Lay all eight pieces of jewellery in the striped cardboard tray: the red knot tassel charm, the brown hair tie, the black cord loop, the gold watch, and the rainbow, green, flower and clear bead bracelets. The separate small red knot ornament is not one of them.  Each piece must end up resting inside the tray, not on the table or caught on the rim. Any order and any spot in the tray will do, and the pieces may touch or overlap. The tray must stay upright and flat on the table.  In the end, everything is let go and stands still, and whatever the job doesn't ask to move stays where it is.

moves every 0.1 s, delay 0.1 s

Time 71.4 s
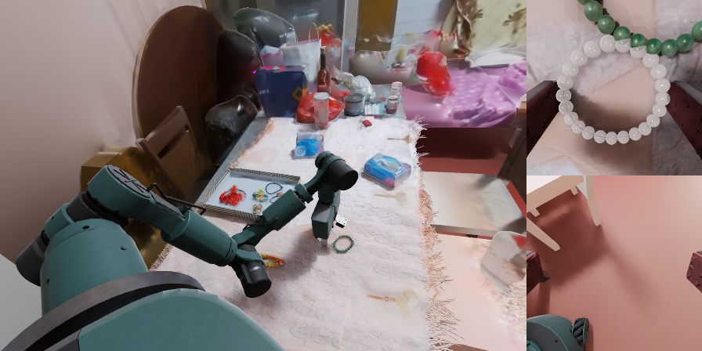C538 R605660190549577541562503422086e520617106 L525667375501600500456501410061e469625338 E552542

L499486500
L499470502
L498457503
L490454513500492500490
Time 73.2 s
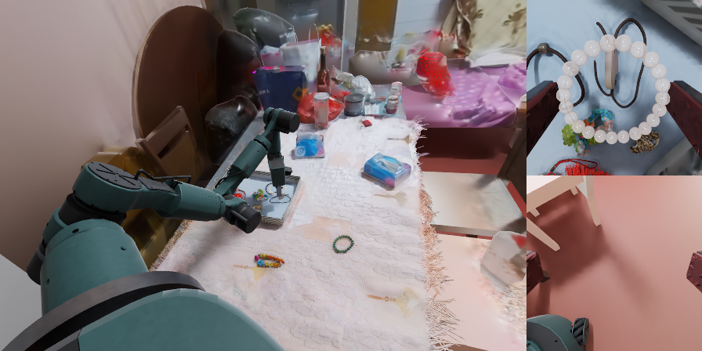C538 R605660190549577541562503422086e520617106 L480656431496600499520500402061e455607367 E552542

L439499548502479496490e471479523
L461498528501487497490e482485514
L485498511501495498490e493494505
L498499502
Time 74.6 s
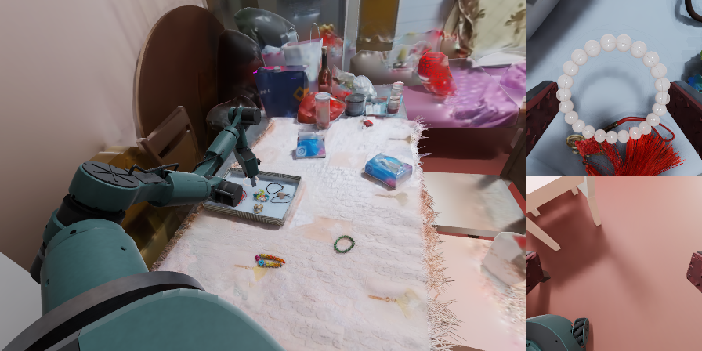C538 R605660190549577541562503422086e520617106 L462660445500600501541501409061e445601374 E552542

L501511500
L501511500
L500509500
L500507499
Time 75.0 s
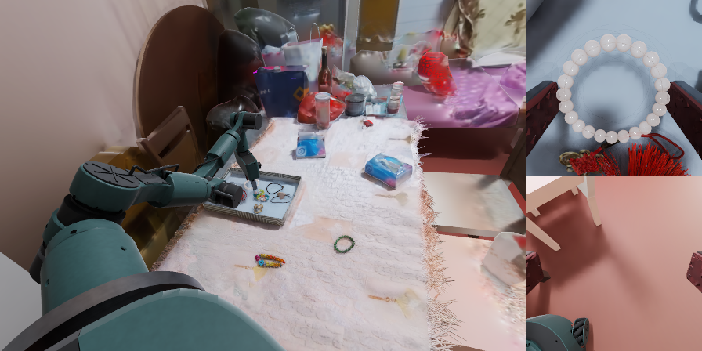C538 R605660190549577541562503422086e520617106 L462665445500600500541501409061e445602374 E552542

L501504499500501500514
L500503500500501500513
L500494501500500500509
L501485500
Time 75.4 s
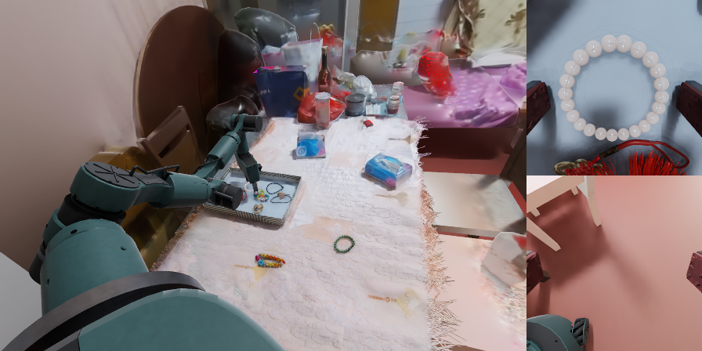C538 R605660190549577541562503422086e520617106 L462666445500600500541500409074e445602374 E552542

L502470499
L502458498
L512454489500492500494
L521456478500483500494
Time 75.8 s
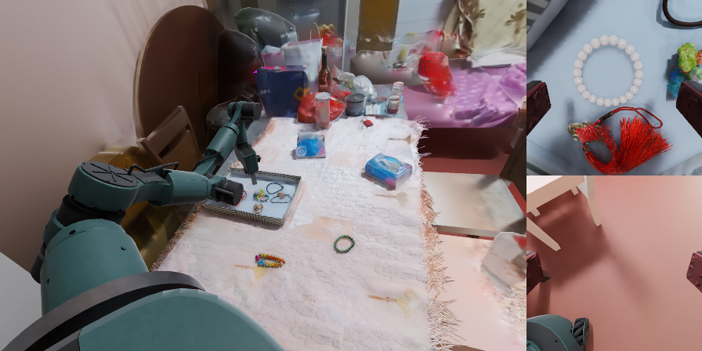C538 R605660190549577541562503422086e520617106 L464649443499600500546501411070e448600374 E552542

L529462470500487500500
L531468467500493500500
L520482480
L505497496
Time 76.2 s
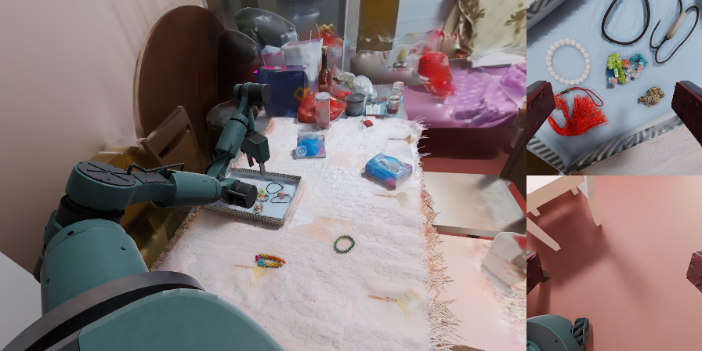C538 R605660189549577541562503422086e520617106 L476636431500600500557500418068e456601371 E552542

hold
hold
hold
L507504495e503504496
L526516481500501503500e513513485
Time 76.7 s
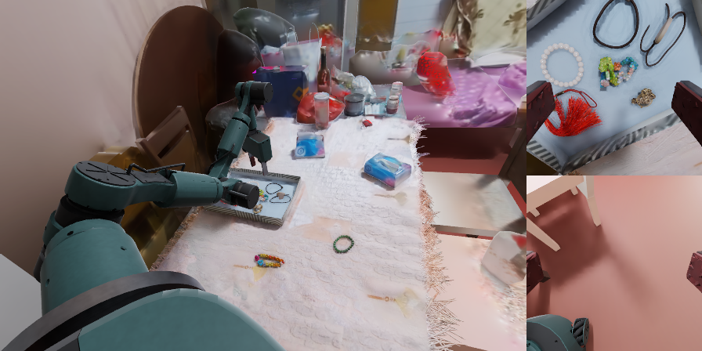C538 R605660190549577541562503422086e520617106 L475637431500600500558500419068e459603368 E552542

L549531461500501506500e524523471
L569541440500502505500e532530457
L579541422501502503500e534531446
L583537407e534529437
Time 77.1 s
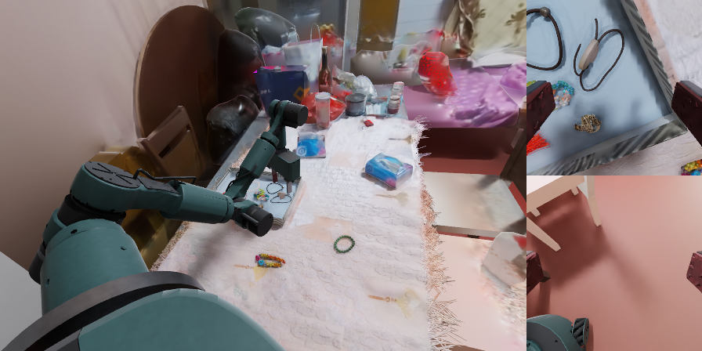C538 R605660190549577541562503422086e520617106 L503651408493600501557505418068e469612353 E552542

L578528402500501497500e531523435
L567516408499501494500e525516440
L550507426499500495500e517509453
L530502452499500496500e510504471
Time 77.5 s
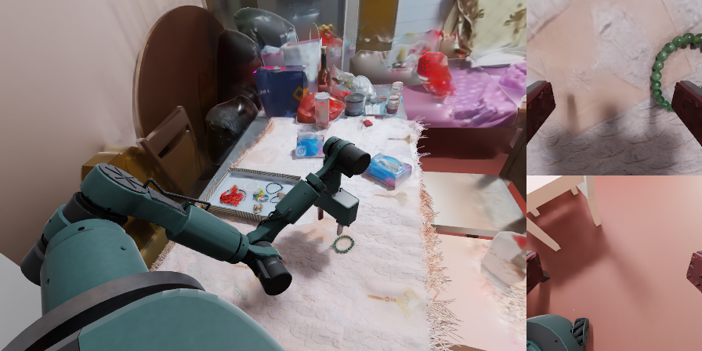C538 R605660189549577541562503422086e520617106 L532659370499600501557501418068e480620332 E552542

L511500481e503502488
L501500497
hold
hold
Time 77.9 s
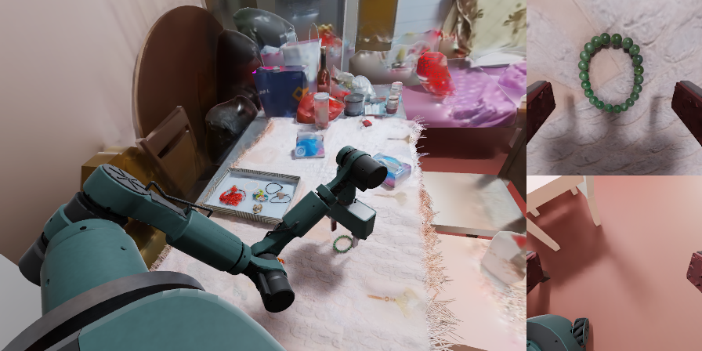C538 R605660190549577541562503422086e520617106 L535659366501600501557500418068e481621326 E552542

hold
L500504500
L500508500
L499510500
L499509500499499500500
L499509500
